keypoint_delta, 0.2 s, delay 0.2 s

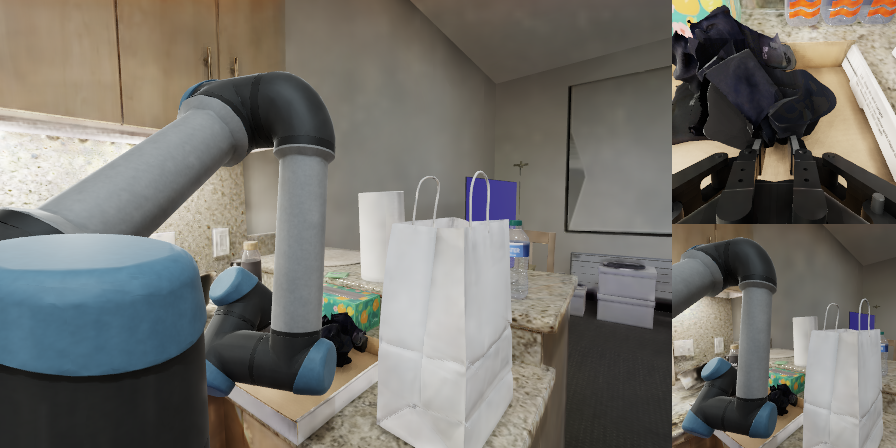R -37 350 691, 51 71 49, 69 0 -72, 21. Camera 386, 0 8 100, 100 2 0

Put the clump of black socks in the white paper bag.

R505499497456500546545500453
